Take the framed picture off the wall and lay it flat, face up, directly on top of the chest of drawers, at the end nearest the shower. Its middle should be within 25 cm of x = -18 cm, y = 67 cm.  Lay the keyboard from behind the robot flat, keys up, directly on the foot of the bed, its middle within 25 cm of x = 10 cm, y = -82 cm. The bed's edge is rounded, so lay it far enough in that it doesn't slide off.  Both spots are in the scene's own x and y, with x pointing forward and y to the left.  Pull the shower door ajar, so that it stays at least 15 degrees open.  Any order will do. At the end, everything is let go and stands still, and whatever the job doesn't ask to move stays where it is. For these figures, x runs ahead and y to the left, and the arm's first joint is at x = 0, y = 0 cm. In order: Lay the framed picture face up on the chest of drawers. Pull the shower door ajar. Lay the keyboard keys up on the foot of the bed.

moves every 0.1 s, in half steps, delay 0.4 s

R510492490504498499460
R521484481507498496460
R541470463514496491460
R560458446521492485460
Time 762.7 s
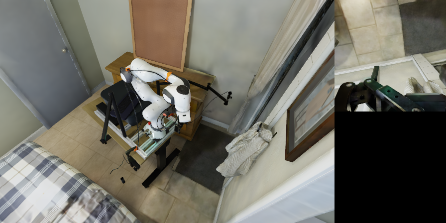C546 R528722416508600500561495579089e442661504

R567454439523490485469
R575454431521488481479
R579454428520488477488
R580452426517488474500
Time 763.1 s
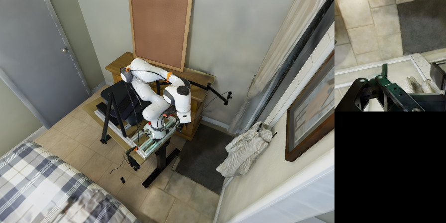C546 R531719414511599504561490579057e444659500

R578448422512488471500
R577446420508488470500
R575446421506488468500
R573446421503490467500
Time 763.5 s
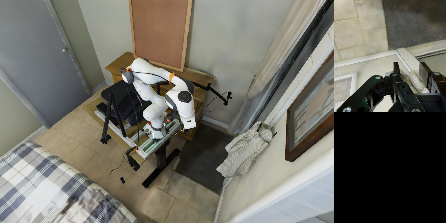C546 R541714406521597515555476580035e450652489

R571444420501492465500
R565446423497492468500
R570436414494494462500
R576426404489494459500
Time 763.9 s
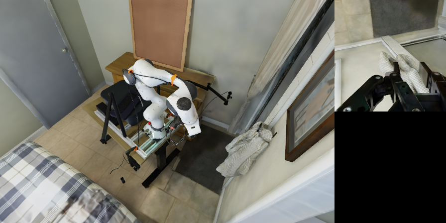C546 R551707397535591520547464581035e456648480

R581416397484496454500
R579408391482496453500
R578402394478500454500
R574398394474502454500
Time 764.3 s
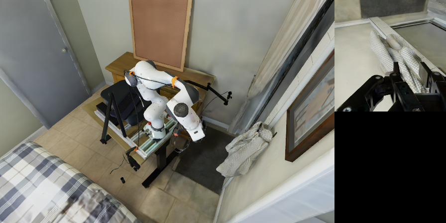C546 R560699386551584520538457582035e460647473

R569394400471504457500
R564392407469504458500
R558388414469506460500
R553388419467508460500
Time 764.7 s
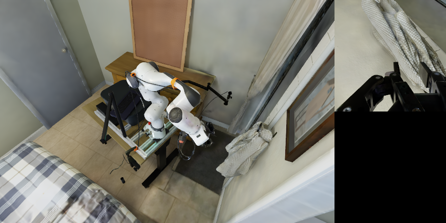C546 R571686372570570513528456585035e463646468

R546384427467512462500
R541382434465512462500
R535378442464516465500
R528374447464516465500
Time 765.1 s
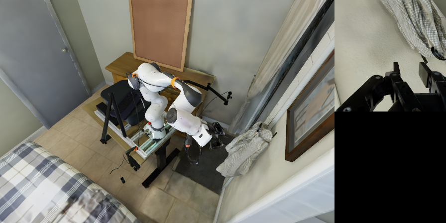C546 R579670361584555501523463590035e466646465

R520372459462520465500
R514368470462522467500
R507366486461524469500
R500366500461524469500
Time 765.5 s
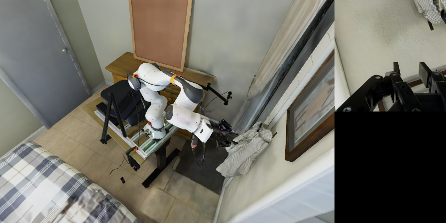C546 R585653352592537487524473593035e466646464

R493370514460526474500
R487378525461528478500
R486404530468524484500
R486430530475520489500
